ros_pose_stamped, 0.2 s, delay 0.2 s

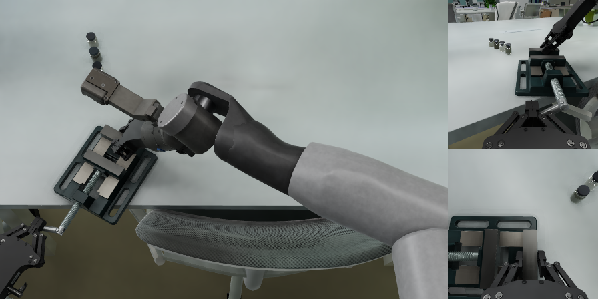R 500 192 46, 26 56 -78, 90 -43 0, 21. L 343 320 30, 90 -44 -4, -44 -90 -1, 0. Camera 146 -6 867, 38 1 -93, 3 -100 0
right_pose: {position: {x: 0.4996, y: 0.1920, z: 0.0462}, orientation: {x: -0.798, y: -0.506, z: -0.277, w: 0.177}}
right_gripper: {position: 0.0208}
left_pose: {position: {x: 0.3427, y: 0.3203, z: 0.0303}, orientation: {x: 0.702, y: -0.167, z: 0.675, w: 0.152}}
left_gripper: {position: 0.0000}

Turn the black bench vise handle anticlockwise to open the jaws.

right_pose: {position: {x: 0.4995, y: 0.1921, z: 0.0462}, orientation: {x: -0.797, y: -0.506, z: -0.276, w: 0.178}}
right_gripper: {position: 0.0142}
left_pose: {position: {x: 0.3224, y: 0.2818, z: -0.0148}, orientation: {x: 0.707, y: -0.165, z: 0.671, w: 0.154}}
